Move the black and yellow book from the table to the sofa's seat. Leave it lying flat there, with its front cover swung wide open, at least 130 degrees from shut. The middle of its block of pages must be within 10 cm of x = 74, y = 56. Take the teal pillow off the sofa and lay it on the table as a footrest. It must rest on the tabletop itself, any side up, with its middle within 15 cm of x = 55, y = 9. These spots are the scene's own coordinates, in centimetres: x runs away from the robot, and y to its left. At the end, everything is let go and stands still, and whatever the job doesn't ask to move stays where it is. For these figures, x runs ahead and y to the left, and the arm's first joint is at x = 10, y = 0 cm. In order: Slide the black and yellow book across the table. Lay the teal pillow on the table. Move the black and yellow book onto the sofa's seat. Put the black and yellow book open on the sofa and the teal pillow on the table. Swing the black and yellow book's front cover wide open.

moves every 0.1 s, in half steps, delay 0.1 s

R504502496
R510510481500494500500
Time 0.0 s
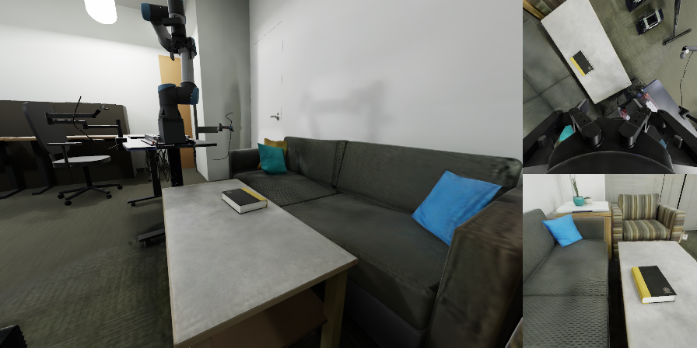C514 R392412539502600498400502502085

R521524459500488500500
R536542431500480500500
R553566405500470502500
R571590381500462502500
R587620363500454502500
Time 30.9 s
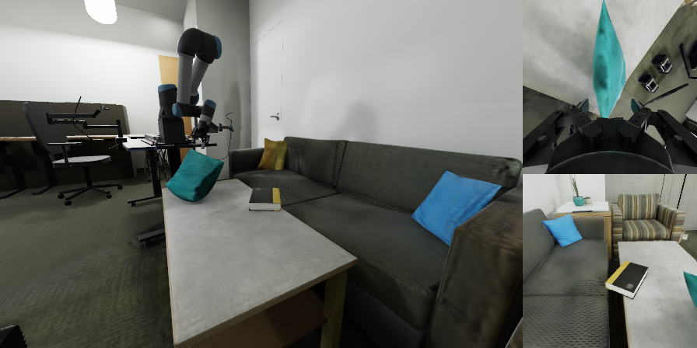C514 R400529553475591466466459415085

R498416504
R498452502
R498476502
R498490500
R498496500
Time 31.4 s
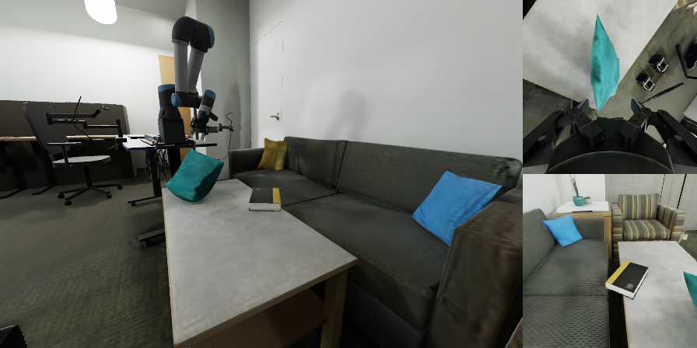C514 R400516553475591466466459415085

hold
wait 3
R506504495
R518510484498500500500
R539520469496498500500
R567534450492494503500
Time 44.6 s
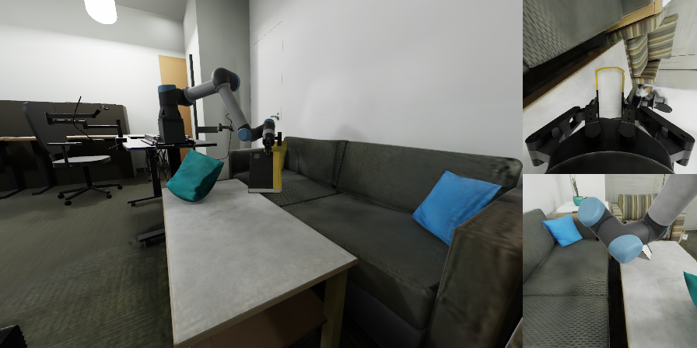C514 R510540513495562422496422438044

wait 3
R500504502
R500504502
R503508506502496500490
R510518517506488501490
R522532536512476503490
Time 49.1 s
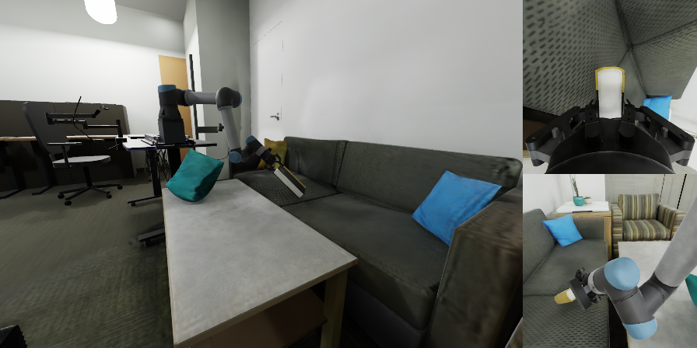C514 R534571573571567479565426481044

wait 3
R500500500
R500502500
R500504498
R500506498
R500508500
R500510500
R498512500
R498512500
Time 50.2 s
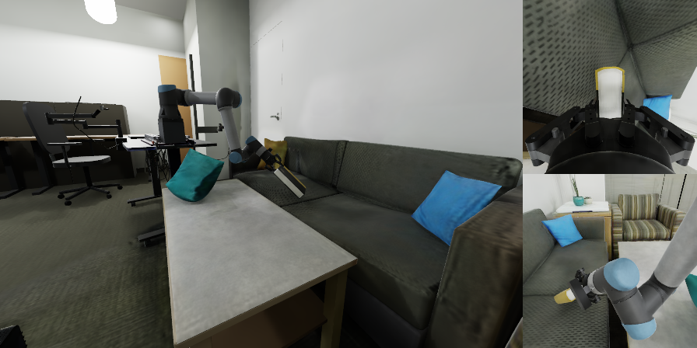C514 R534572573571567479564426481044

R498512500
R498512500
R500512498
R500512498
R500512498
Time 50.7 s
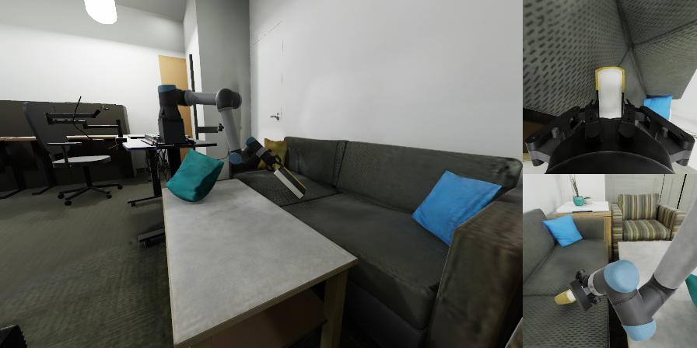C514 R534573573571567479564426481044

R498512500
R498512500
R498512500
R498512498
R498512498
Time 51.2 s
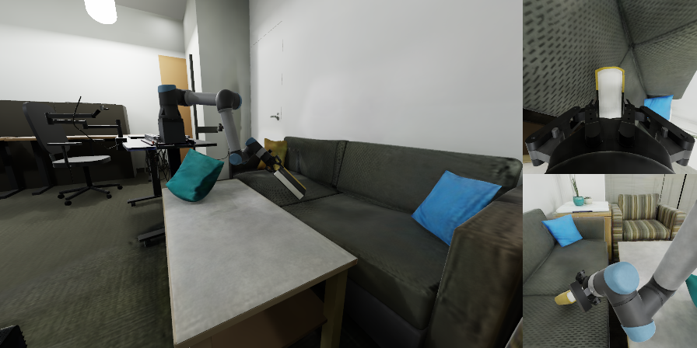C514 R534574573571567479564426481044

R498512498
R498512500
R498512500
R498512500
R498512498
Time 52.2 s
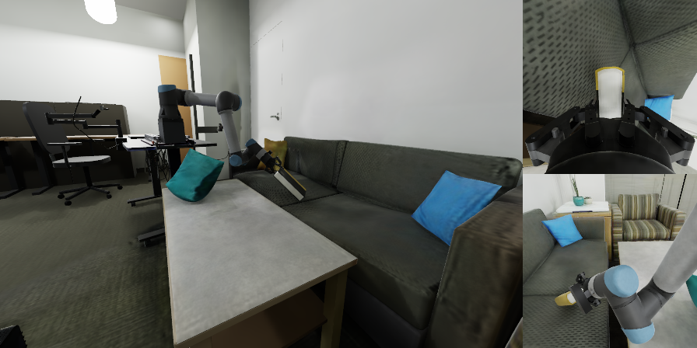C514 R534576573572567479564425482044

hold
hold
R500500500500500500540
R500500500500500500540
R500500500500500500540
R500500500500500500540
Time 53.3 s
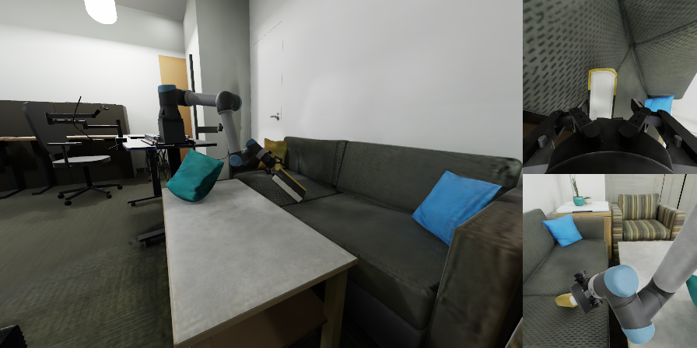C514 R534576573572567479564425481084

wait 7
R494510501
R490522503
R484532504
R481542506
R480540504
R480544504
R480546504
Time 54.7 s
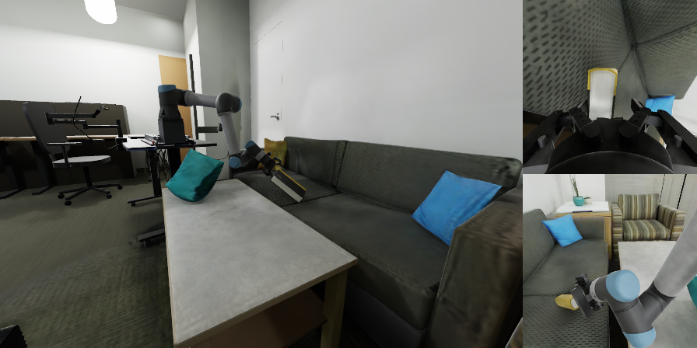C514 R533579574572566479564425482085

R480550504
R478552505
R478554505
R478554505
R480546504
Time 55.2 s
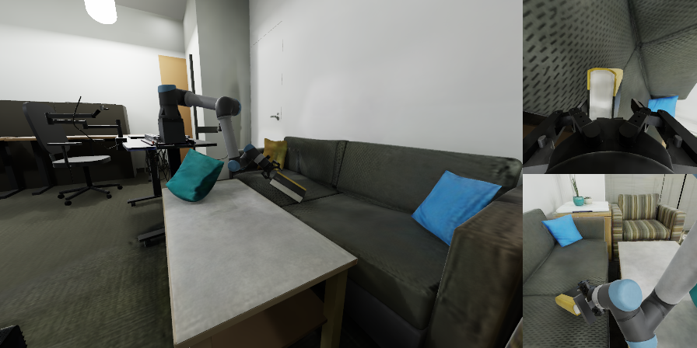C514 R530586575572566479564425482085

R482546502
R484548502
R484552502
R484554502
R486554502
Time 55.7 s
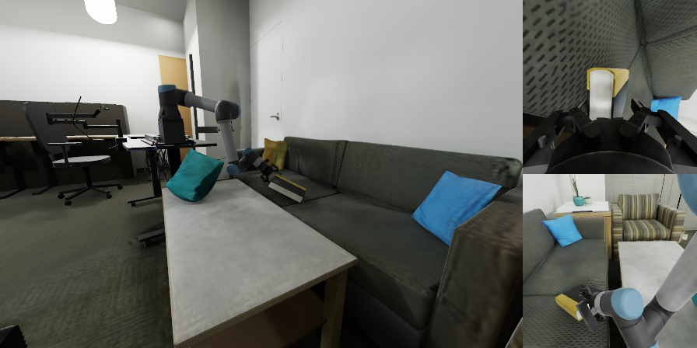C514 R529592575572566479564425482085

R486556502
R486556502
R488552501
R476540505
R466526506
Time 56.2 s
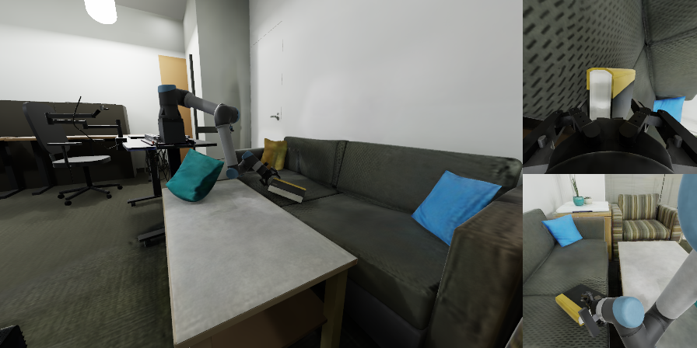C514 R528598575572566479564425482085

R459516509
R451508512
R451506512
R451476512
R449448512
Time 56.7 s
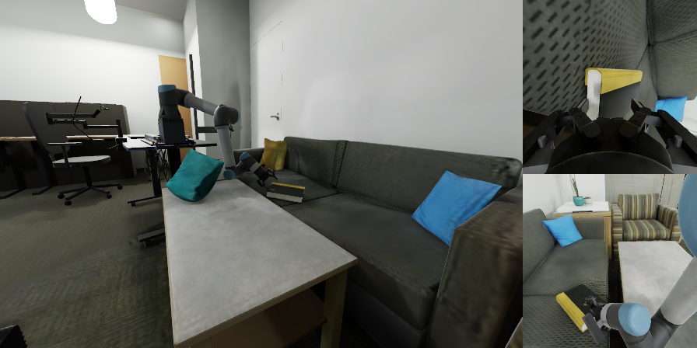C514 R523601577572567479564425482085

R461408509
R470374505
R482350502
R490336501
R492328501
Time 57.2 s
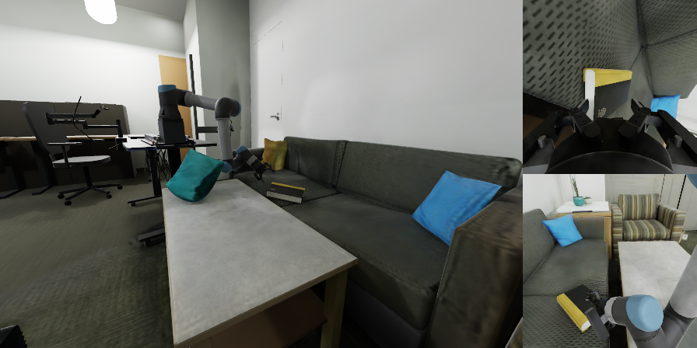C514 R517589578572566479564425482085

R494326501
R494368501
R496410498
R496450498
R496476498
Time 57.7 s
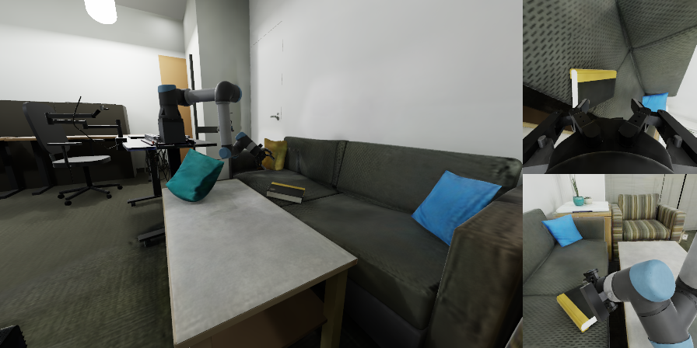C514 R517564579572566479564425482085

R498490498
hold
hold
hold
hold
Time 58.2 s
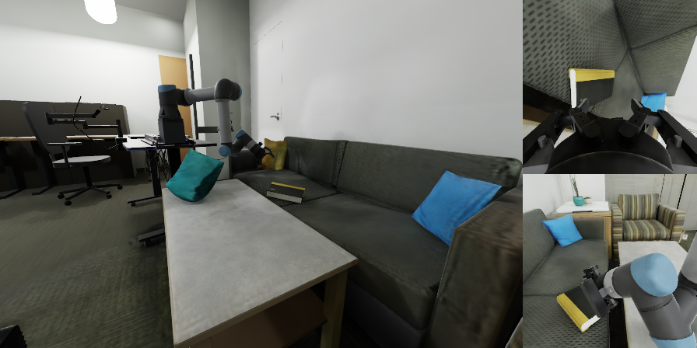C514 R517561578572567479564425482085

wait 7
R498504502
R498504502
R498504502
hold
hold
hold
hold
hold
hold
R502500498502500502500
R504508496506502503500
R511518489513506507500
R518530482521510510500
R525542473530516513500
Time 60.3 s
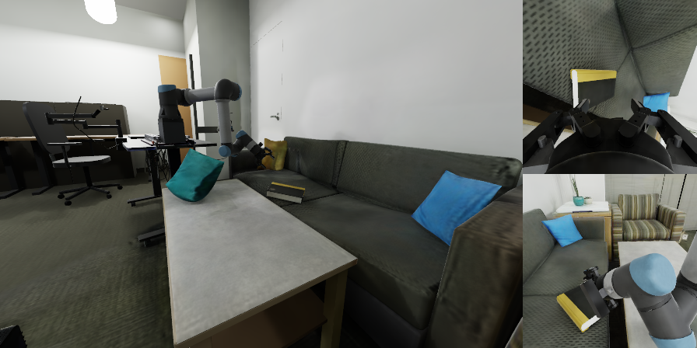C514 R517563578570568480565427479085

R530554464540520516500
R531564458548526519500
R533572454555532524500
R532576448562538527500
R530576444568544530500
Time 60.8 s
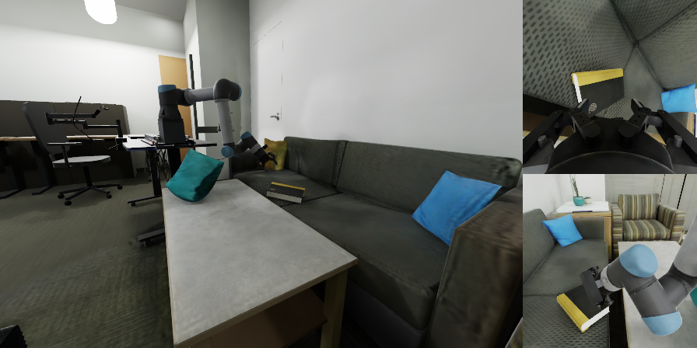C514 R521572573562578488567440457085

R527574440572550534500
R523568439575554536500
R517560438577558539500
R513550438579562541500
R507538439579566543500
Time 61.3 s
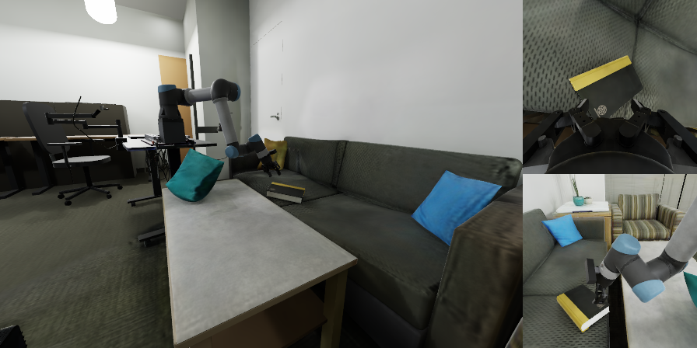C514 R525582565546588506560474424085

R503526439578568545500
R499514440576570548500
R495502442574570550500
R494490444570570550500
R492480447568568549500
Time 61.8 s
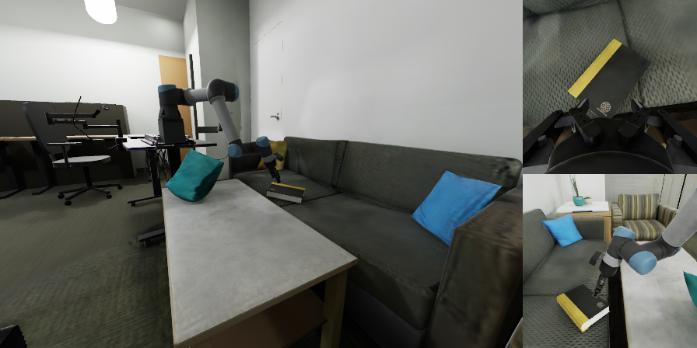C514 R526586556531591529529520407085

R492472449564564547500
R491468453558560546500
R491464455551554542500
R491464461545548537500
R492466467538540532500
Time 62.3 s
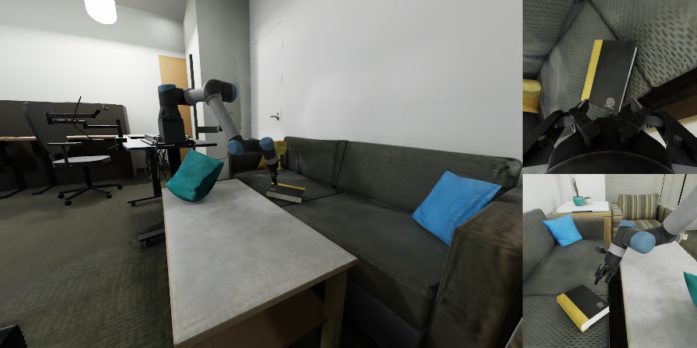C514 R525583549522584549490552415085

R493472473531532525500
R495480478522524520500
R496486486516516512500
R497492490509508507500
R497496494504504504500
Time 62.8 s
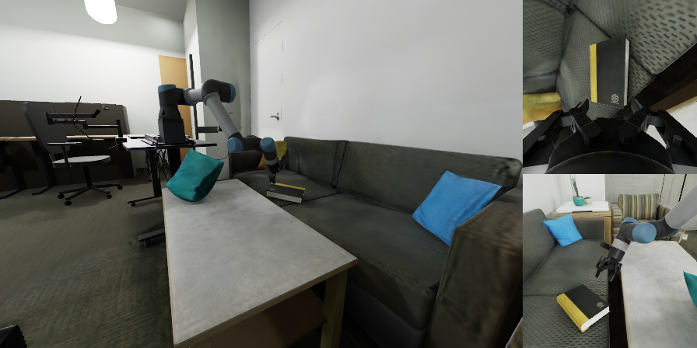C514 R524579545520579558470561427085

R498500496
R500500496
hold
hold
hold
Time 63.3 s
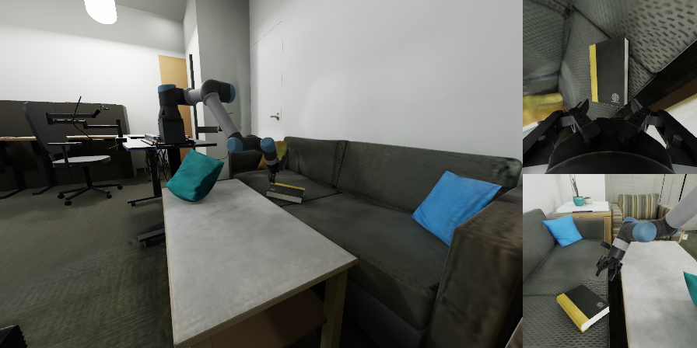C514 R524578545520578559469562428085

hold
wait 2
R500512504500500500465
R499524508500500500465
R499534510500500498465
R499542512
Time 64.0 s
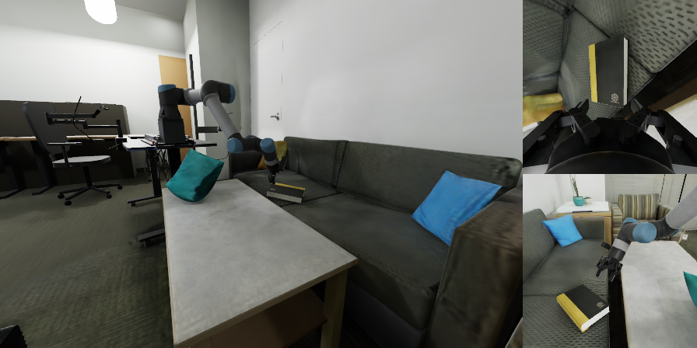C514 R524579545520578559469562428080

R502544514500500498475
R502544514500500498489
R502544514
R502544514
R502546516502498500500
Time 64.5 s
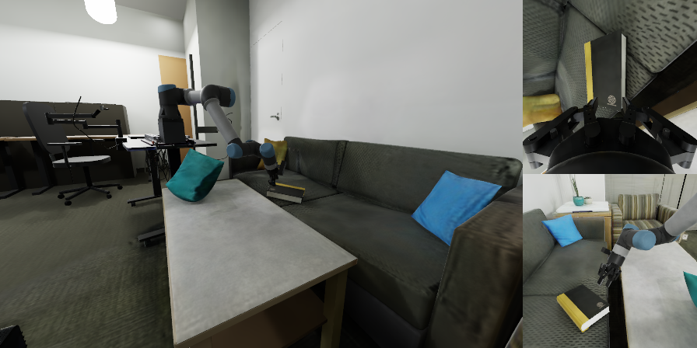C514 R524586546521578559469562428050

R502546516
R502548516
R502544516
R502546516
R502546516
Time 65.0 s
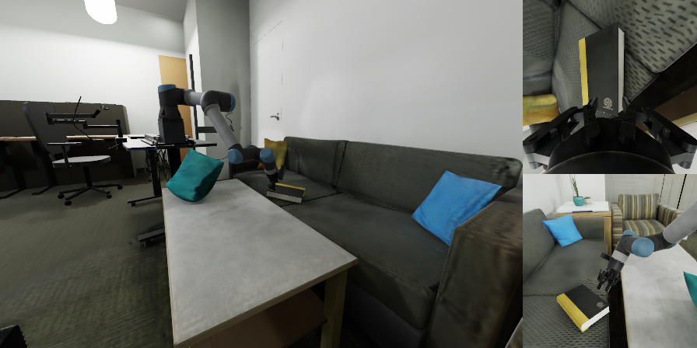C514 R524593548520578560469563429050

R500546516
R500546516
R500546516502498498500
R500544516
R502544520
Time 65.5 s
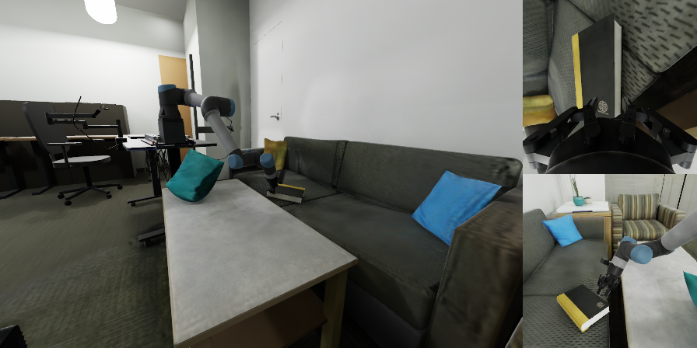C514 R524599550520578560470563429050

R503542524
R503540528
R506528536
R511518541
R513508541
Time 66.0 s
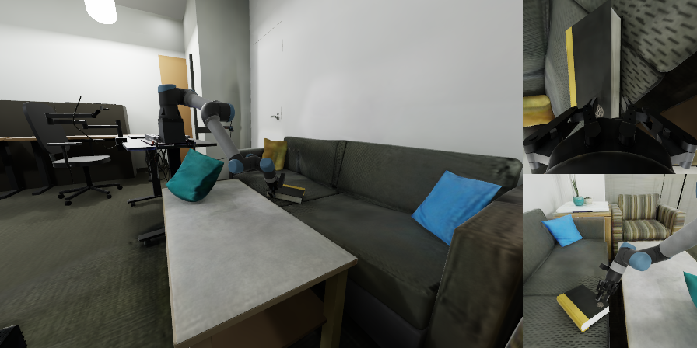C514 R524606553521577560471564429050

R512484531
R512460521
R510452513
R511448505
R515444508
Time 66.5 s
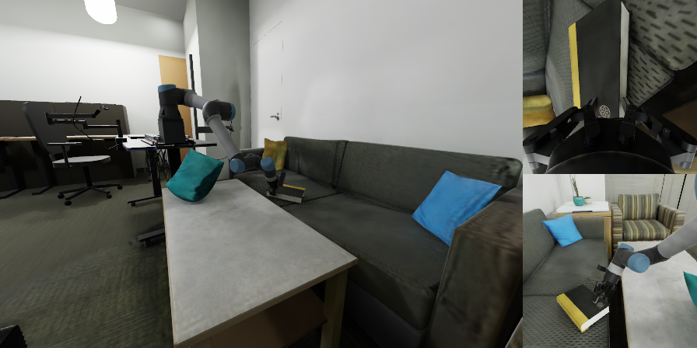C514 R525604557520577561470564429050

R517440512
R525414523
R530388535
R528402531
R521424524
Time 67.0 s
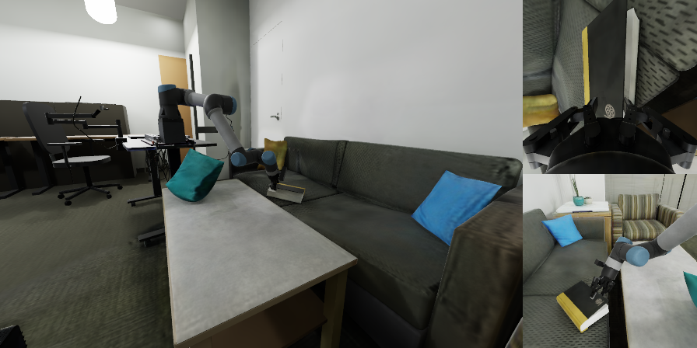C514 R527595560520577561470564429050

R516450514
R511470507
R508480503
R508484501
R508488501
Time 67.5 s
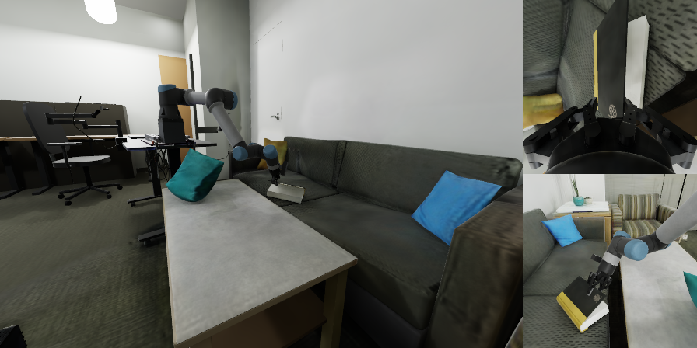C514 R528588562520577561470564429050

R506492499
R504496500
hold
hold
hold
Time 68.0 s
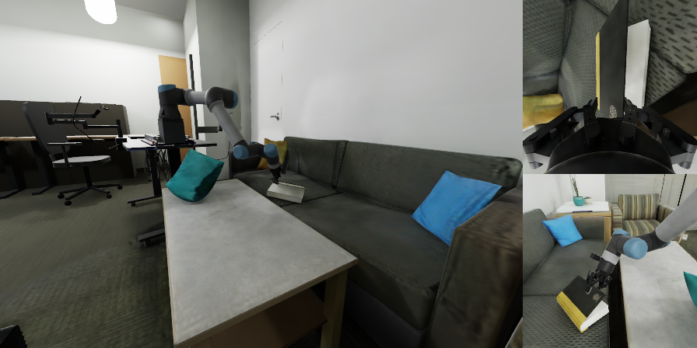C514 R529587562521577560471564429050

hold
R505472507
R512444515500504498500
R525420541492504497500
R534404567485506496500
R534418571482506498500
R530436567480504498500
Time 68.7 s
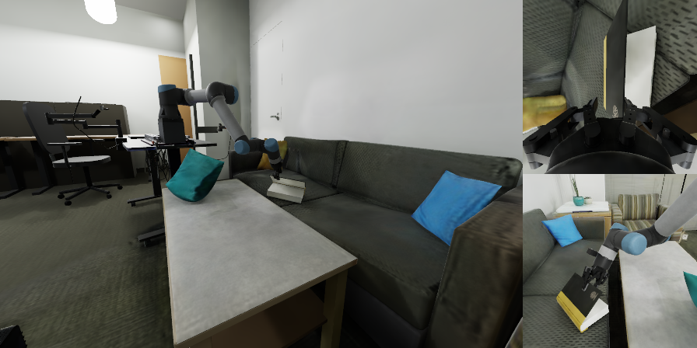C514 R532579566522578558470562427050

R523454558480502500500
R518468550480502500500
R515474545480502502500
R515478543480502502500
R512482535484500502500
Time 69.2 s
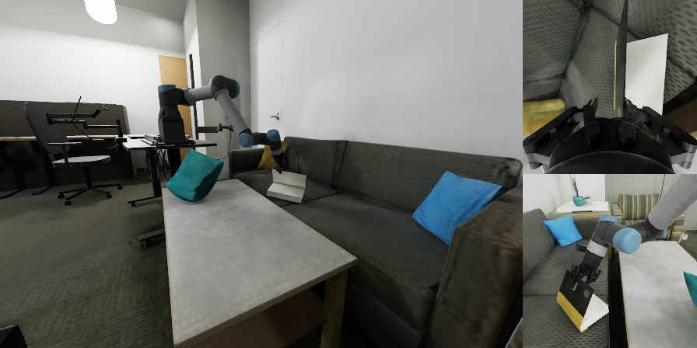C514 R535572574523583550470555422050

R512486537484500500500
R512490537484500500500
R513492541482502500500
R513494543482502500500
R513494545482502498500
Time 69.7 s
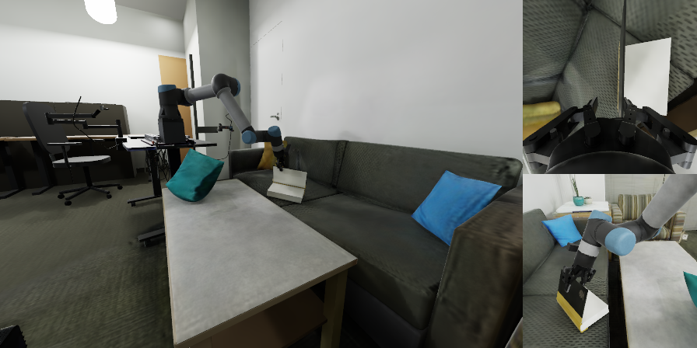C514 R538569581523588542469547417050

R515494545482502498500
R513494541484500498500
R513498541484500500500
R513500541484500500500
R513504543484502500500
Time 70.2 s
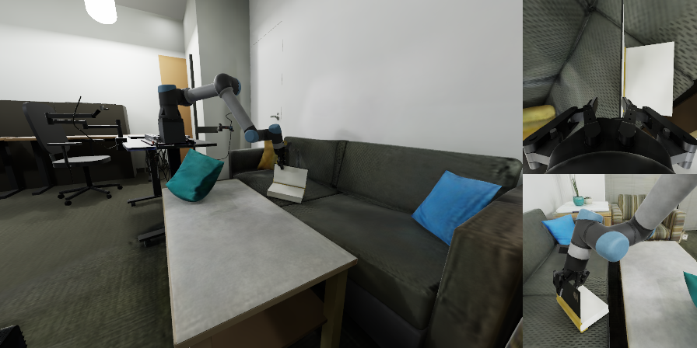C514 R540569587524591533469540414050

R513506545484502498500
R513506545486502498500
R511508547486500498500
R509510547486500500500
R507512541488500499500
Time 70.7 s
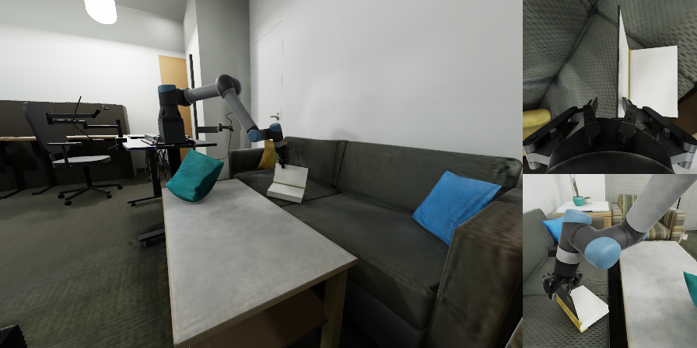C514 R543568594526593526469533411050

R507518541486500500500
R507522540486500500500
R507526541486500500500
R505530542486500500500
R505530544486500500500
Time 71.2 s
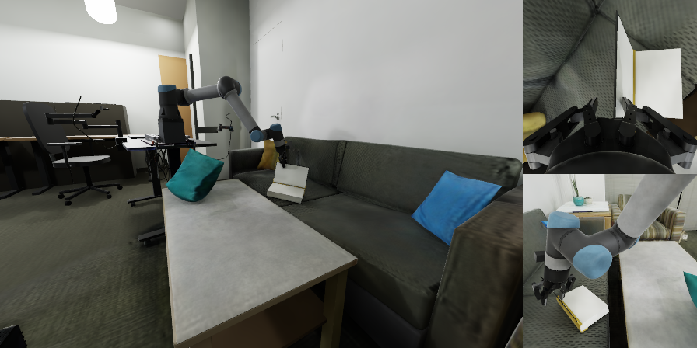C514 R545569600526595519469527409050

R505530542486500500500
R505530540486500500500
R504528534488500499500
R501528530488500499500
R499528526490500499500
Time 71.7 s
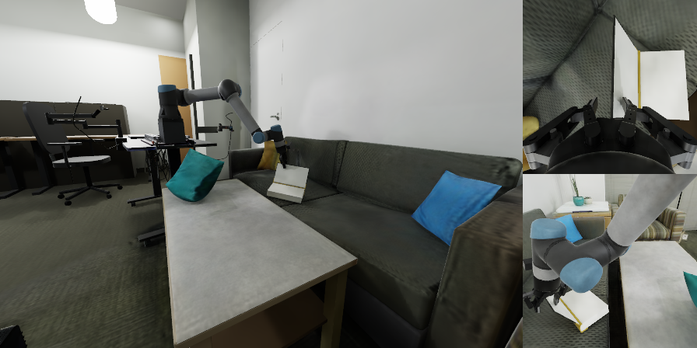C514 R546572606527595512469520407050

R499528524490500499500
R498528520490500501500
R498528518492500501500
R498526516492500501500
R496524515492500501500
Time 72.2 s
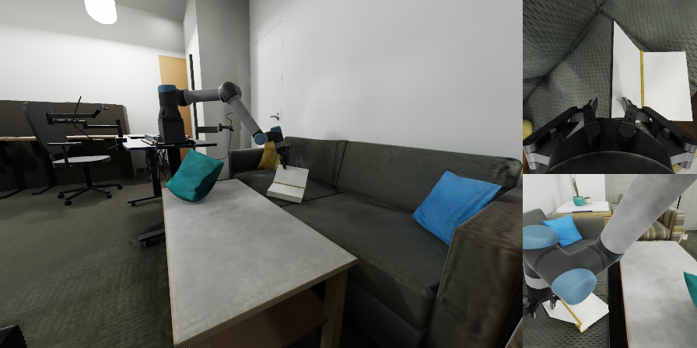C514 R547575609528596507470516406050

R496524515494500501500
R495522513
R495522513494500503500
R495520511
R495520509
